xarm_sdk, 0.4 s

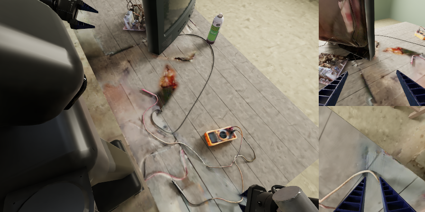R 401 -472 22, 3 -5 -100, -80 -60 1, 29. L 242 517 238, 84 -46 -29, -48 -88 0, 103. Camera 171 -216 712, 21 35 -91, 86 -51 0
right.set_servo_cartesian([400.5, -472.1, 21.9, 179.6, -3.6, -52.9])
right.set_gripper_position(240)
left.set_servo_cartesian([242.3, 516.6, 237.8, 179.2, -73.2, -28.1])
left.set_gripper_position(850)

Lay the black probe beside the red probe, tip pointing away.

right.set_servo_cartesian([383.0, -457.3, 66.7, 179.7, -3.7, -38.7])
right.set_gripper_position(250)
